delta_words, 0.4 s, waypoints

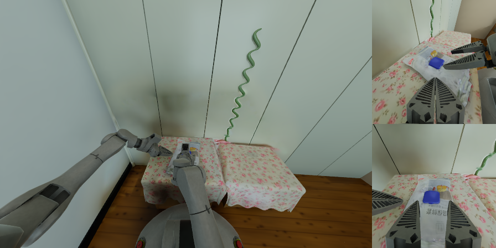R 12 579 490, 8 65 76, 100 -1 -10, 92. L -105 588 514, 69 67 27, 37 -1 -93, 0. Base. Camera 655, 0 54 84, 100 -1 0

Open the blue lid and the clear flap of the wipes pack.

R left 2 up 2 away 2 tipaway 0 close 1 L right 1 up 1 away 1 tipaway 0 B500500500
